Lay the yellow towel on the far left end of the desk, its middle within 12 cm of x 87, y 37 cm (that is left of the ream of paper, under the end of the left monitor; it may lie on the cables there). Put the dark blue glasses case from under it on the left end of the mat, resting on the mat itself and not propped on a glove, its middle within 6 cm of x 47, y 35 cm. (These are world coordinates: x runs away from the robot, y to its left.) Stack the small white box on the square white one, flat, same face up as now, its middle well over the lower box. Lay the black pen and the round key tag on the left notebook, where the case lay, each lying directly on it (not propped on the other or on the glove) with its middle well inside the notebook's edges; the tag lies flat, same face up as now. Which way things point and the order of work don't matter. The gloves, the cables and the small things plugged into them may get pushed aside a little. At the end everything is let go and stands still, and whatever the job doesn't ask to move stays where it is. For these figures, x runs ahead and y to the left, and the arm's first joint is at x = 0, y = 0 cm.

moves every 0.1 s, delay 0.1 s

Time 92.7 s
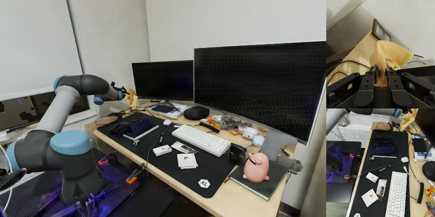C520 R418591605577545545555418487012

R500507501501502506490
R500506501501502506490
R499505501502502505490
R500504501502502505490
R500503501501502503490
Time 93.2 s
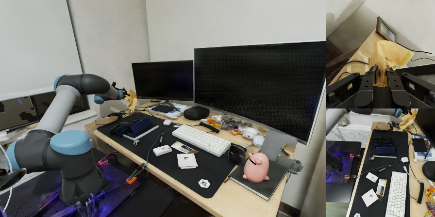C520 R418595606575550544561423483012

R501503501500502503490
R501502501
R501503501501502502490
R501503501
R501504501501502502490
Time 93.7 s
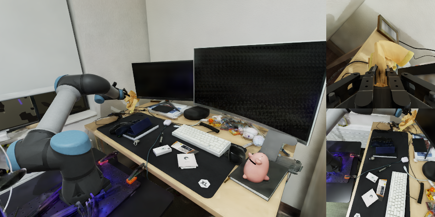C520 R418596606574552542564425481012

R501504500
R501503501
R501503501500501501490
R501504501
R501505500500502502490
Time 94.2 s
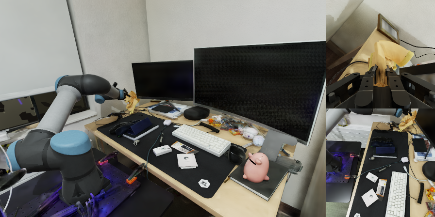C520 R418597606574553541564426479012

R501504501
R501504501
R501504501500501501490
R501504501
R501504501501502501490
